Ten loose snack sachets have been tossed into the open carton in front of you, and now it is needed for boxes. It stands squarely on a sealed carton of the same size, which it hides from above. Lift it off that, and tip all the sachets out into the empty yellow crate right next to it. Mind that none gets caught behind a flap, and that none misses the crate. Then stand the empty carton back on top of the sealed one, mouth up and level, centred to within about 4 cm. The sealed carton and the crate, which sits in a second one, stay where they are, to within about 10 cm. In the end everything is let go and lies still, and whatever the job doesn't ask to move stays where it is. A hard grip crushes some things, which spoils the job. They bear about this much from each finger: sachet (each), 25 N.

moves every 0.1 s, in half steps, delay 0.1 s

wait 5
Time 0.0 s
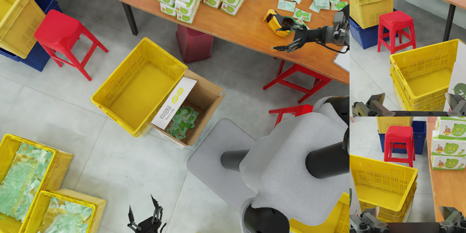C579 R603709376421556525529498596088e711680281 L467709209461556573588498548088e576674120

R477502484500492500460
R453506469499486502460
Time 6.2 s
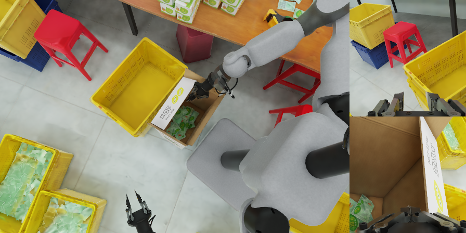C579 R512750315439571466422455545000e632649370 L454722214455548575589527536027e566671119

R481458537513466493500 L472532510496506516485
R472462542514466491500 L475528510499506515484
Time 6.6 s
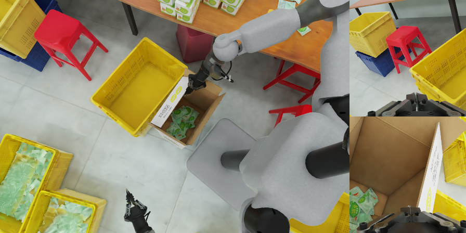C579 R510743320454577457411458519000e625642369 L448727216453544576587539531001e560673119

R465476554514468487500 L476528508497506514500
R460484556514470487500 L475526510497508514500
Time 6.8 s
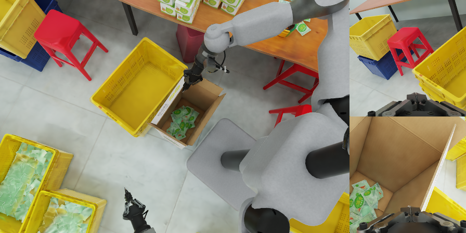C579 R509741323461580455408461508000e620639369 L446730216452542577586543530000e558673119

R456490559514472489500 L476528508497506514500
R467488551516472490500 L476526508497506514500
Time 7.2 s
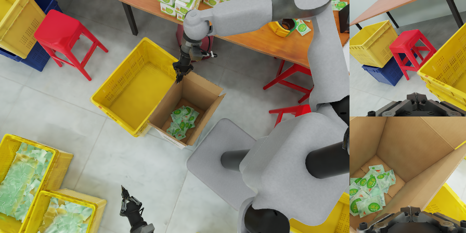C579 R503737334482588457406471480000e602636364 L441735219451538579581554524000e551675120

R531464509520470497500 L477526506498508512500
R545464501521468499530 L474528507497508514500
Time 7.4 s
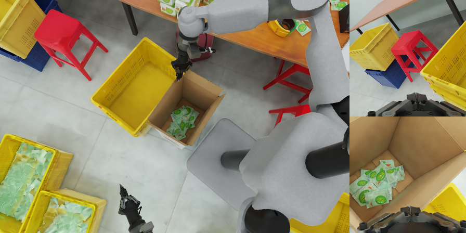C579 R505735337488591461408475469000e599633363 L439737219452536580579558521000e548676120

R551472497522468500530e530478502 L472530506496508516500
R549482505523470503540e537488508 L474532507496508516500
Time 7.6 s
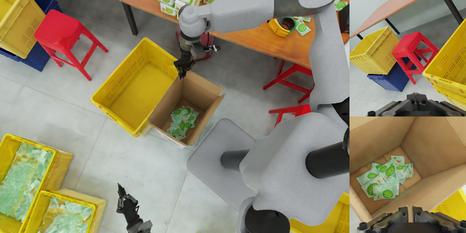C579 R510731338492594468413478457014e601630362 L436740220452534581576563518000e544676121

R540484505524468506533 L470532507496508516500
R541490508523468507522 L471532508496508516500
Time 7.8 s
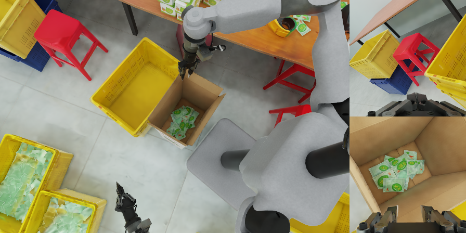C579 R514729340494597476418481446039e605628363 L433743221453532582572568515000e540677122

R541492508521468507510 L472532506496508516500
R528498503512482504500 L483522502498506508500
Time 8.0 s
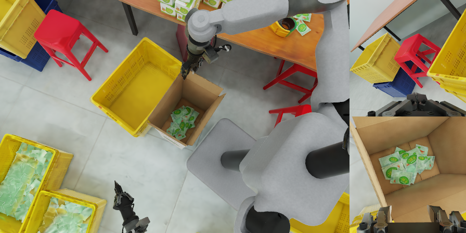C579 R518728342494598484425484435054e608627363 L430746222453530583568572512000e535678124

R521500502511484505500e526508507 L484520501497506505500
R524502510513480505500e531512509 L482516504497506510500e482520513
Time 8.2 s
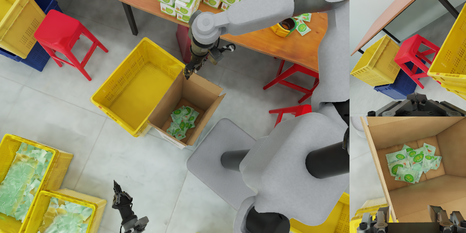C579 R520728343493599488430486430054e611626364 L429748222454529584566574510000e532679125

R525500504512480504500 L480518503497506510500e485524512
R516502499508488502500 L486510502
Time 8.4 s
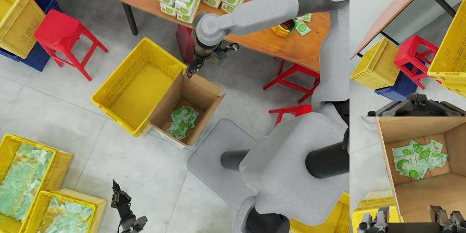C579 R522728344492599491434488426055e614627364 L428749223455529584564576508000e531680126

R513502500505490503500 L489508499498502504500
R512500502505490503500 L492508503497502505500
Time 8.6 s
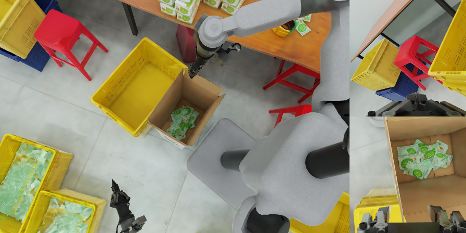C579 R524728345491599495438491422055e616627365 L426751223456529585563577507000e529682127

R514500503505490503500 L490508502500502504500
R511500501505490503500 L493508501500502504500
